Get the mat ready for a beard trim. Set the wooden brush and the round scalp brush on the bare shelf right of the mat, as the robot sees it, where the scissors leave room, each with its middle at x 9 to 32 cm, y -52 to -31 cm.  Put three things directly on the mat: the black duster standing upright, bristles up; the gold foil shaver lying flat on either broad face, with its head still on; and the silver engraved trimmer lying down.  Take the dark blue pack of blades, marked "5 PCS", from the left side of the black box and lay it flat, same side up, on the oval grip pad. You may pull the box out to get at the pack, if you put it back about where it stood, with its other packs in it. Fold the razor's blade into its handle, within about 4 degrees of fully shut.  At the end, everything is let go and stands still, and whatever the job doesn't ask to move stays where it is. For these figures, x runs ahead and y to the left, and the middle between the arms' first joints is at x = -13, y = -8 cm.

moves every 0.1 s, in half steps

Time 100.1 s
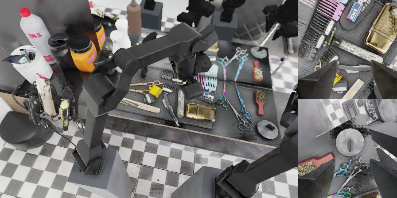C559 R618646326500600500442500418051 L534642358516598511528506404048

done
